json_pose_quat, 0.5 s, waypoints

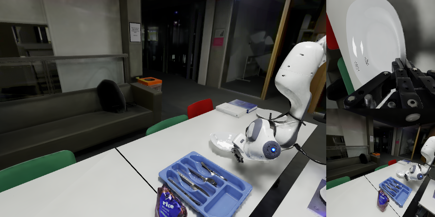R 449 66 68, 63 -49 -60, -47 36 -80, 5. Camera 83 894 654, 72 -58 -38, -62 -78 3
{"arm": {"position": [0.449, 0.066, 0.068], "rotation": [0.197, -0.395, 0.802, -0.402], "gripper": 0.005}}

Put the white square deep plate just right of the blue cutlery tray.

{"arm": {"position": [0.450, 0.074, 0.042], "rotation": [0.198, -0.392, 0.804, -0.401], "gripper": 0.000}}
